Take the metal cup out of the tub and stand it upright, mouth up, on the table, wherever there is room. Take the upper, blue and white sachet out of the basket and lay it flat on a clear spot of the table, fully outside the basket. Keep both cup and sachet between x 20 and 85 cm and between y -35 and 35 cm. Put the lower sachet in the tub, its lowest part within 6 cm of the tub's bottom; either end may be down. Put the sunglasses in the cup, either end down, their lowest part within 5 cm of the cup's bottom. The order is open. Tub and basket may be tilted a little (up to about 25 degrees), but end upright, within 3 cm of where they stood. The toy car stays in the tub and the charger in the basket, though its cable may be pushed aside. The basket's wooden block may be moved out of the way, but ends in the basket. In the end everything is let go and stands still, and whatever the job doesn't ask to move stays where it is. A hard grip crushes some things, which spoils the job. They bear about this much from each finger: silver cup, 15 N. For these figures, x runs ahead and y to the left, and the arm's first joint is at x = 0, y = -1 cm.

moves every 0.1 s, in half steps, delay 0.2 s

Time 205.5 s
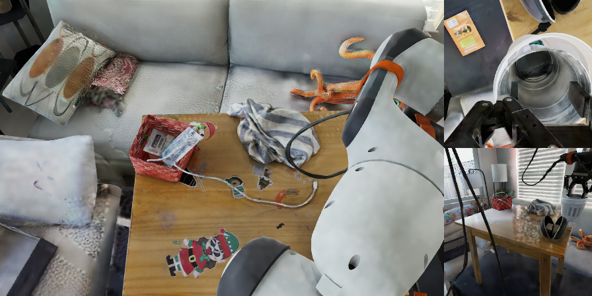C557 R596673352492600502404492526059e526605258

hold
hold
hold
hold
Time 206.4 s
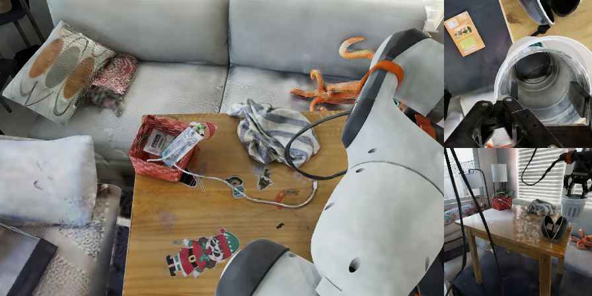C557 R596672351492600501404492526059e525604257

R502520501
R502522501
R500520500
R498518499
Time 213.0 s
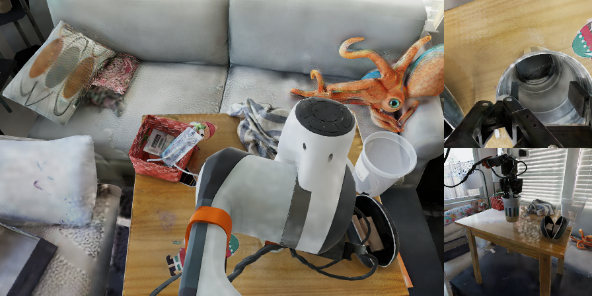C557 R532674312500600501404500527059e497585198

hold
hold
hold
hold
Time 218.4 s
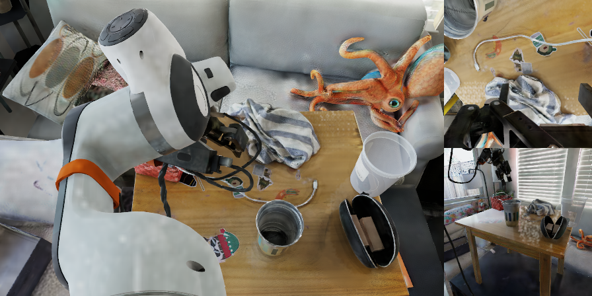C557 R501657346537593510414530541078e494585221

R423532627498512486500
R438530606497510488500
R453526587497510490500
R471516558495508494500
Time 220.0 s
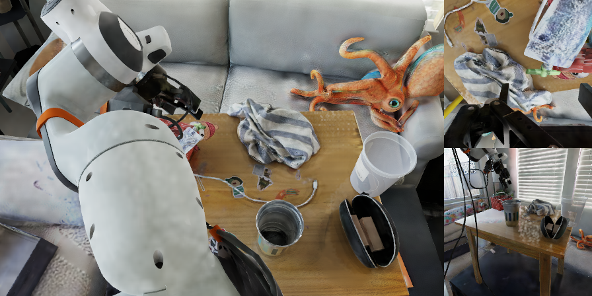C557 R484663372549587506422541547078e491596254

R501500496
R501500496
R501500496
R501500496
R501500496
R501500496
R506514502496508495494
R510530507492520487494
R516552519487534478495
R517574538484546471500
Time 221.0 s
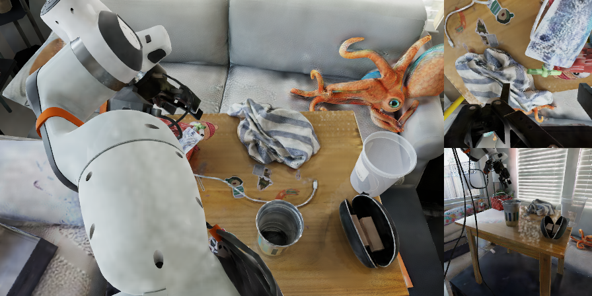C557 R485663371550586505423542548074e490598256

R519580544488540476500
R519580544492530484500
R525566534496518492500
R527546520500510497500
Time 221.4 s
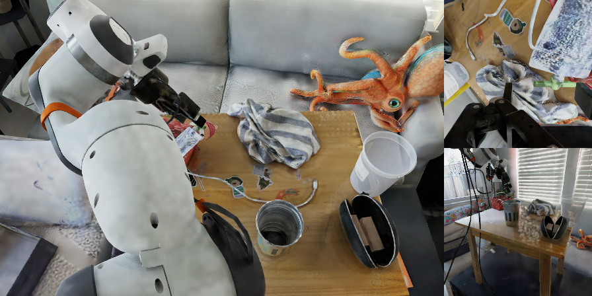C557 R488671371561579489439555557071e487606266

R520520513
R511512508
R507514508
R507514508
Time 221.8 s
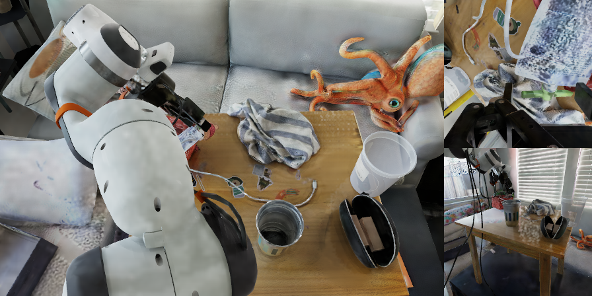C557 R491677374563577485444557560071e486612272

R507514508
R507514508
R505514506
R502514507
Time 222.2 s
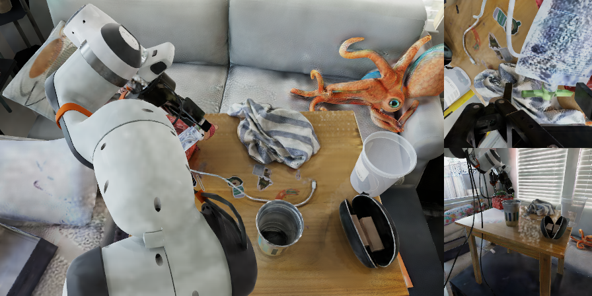C557 R491677374563576485444557560071e486612272

R498512506
R495512506
R495512504
R495510504
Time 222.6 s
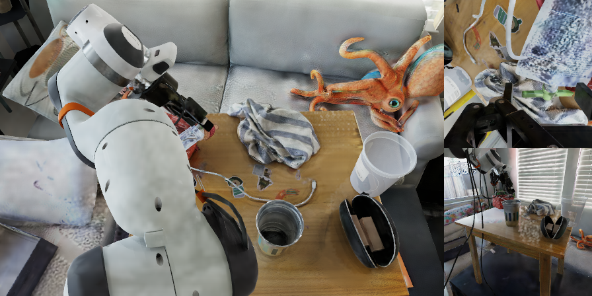C557 R492678374563576485445557561071e486612272

R496510499
R496508499
R495508496
R495508496
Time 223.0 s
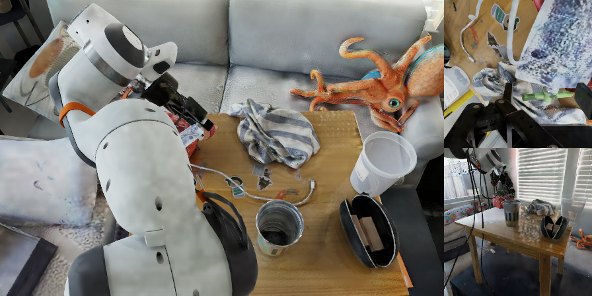C557 R492678375563577486444557561071e486613273

R495508496
R495508496
R495508496
R495508496
R495508496
R495508496
R491502498
R487496498
R483490500
R478484499
R477476498
R477470498
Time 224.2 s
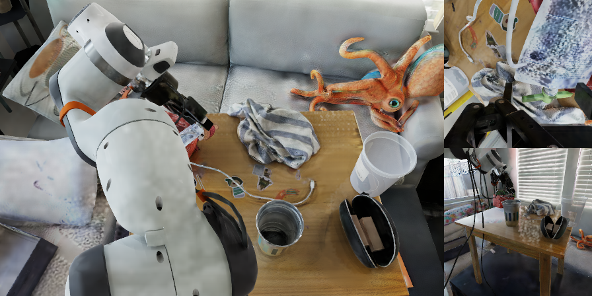C557 R492678375562577486444556561071e486613273

R482470494
R488470493
R493474492
R496474492
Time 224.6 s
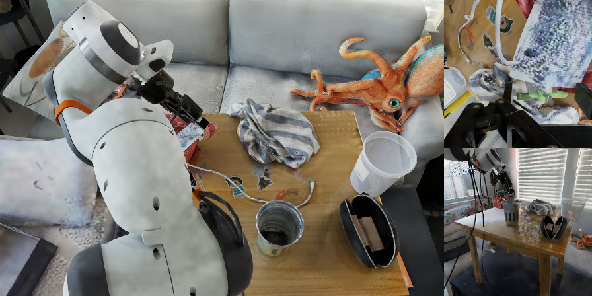C557 R489678376561578486444556561071e485614274

R498476493
R496474492
R498478493
R498482496
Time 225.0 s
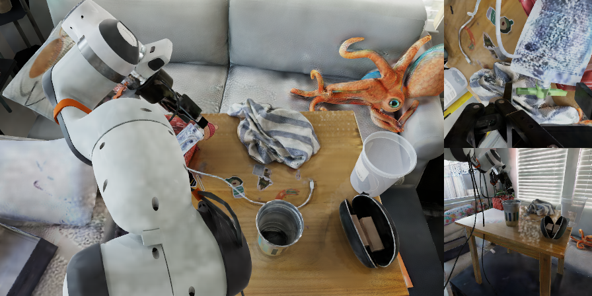C557 R489677376561578485444556561071e484615274

R500488497
R501494498
hold
hold
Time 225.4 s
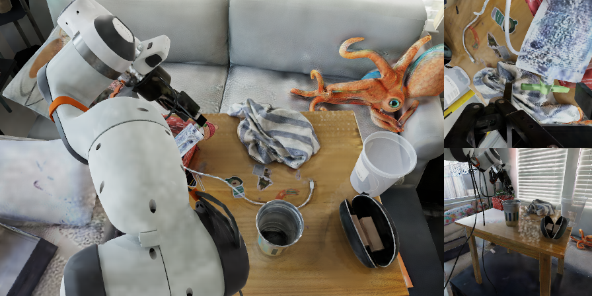C557 R488674375562577485444557560071e484615274

hold
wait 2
R498492499512516497460
R496482499525534494460
R494474498534548491460
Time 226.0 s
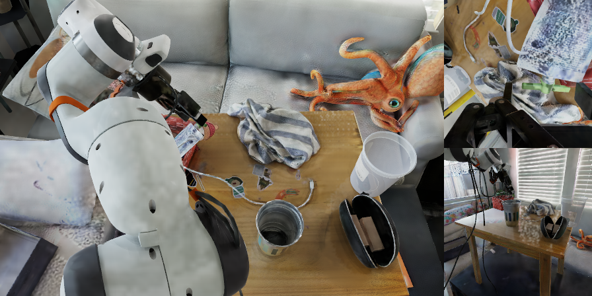C557 R488674375562577485444557561069e483615274

R492472497540556490460
R491480498543560489465
R496490499546562489475
R497496500546562489485
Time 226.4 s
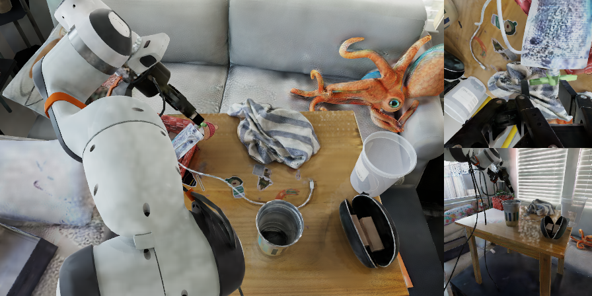C557 R489670375562576484462548579034e482615274

R499500502546562489494
R500500500544562491500
R498500499544562491500
R500500500544562491500
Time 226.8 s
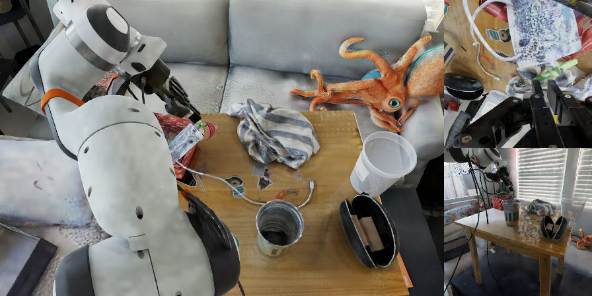C557 R489669374562576482490530595013e481616274

R501498498544562488500
R501498498544562488500
R501500498546562489500
R501500498544562491500
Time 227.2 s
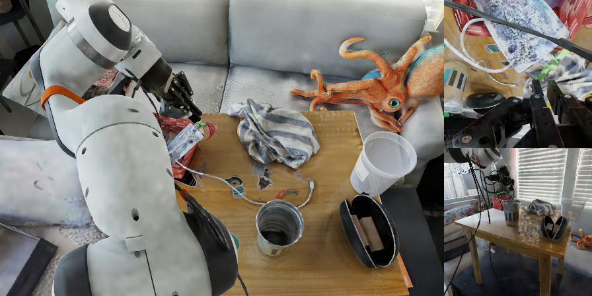C557 R489668374561577481520509598013e480617275

R501500498544562491500
R503500500544562491500
R502498497546562489500
R501500498533546492500
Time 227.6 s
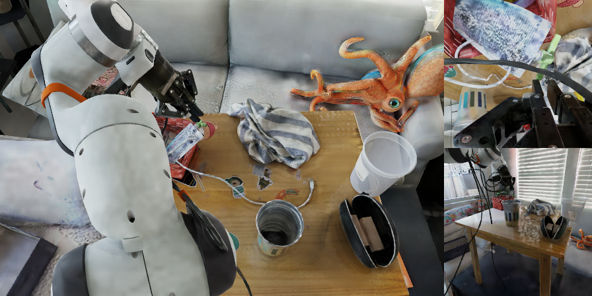C557 R490668373560577479547487587013e480617275

R500502500521528496500
R499502502510514500500
R499502502507510500500
R499502502506508502500
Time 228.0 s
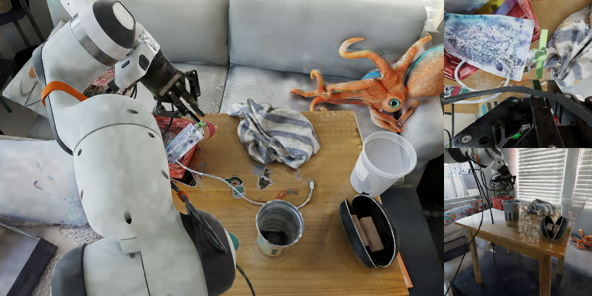C557 R490667373559578479562473573013e479617275

R499502502506506502500
hold
hold
hold
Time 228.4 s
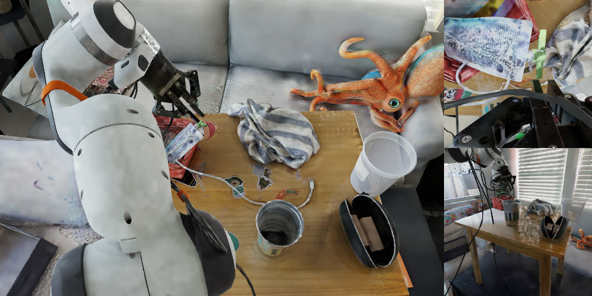C557 R490667373559578479564471571013e479617275

hold
hold
R507508500
R512516497
